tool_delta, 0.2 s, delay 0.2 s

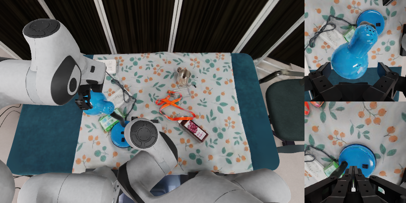R -86 718 141, -20 96 21, 1 21 -98, 1. L -232 577 252, -3 100 -2, -6 -2 -100, 85. Camera 885, 0 93 37, 100 0 0

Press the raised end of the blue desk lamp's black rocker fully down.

R468517541506494499499
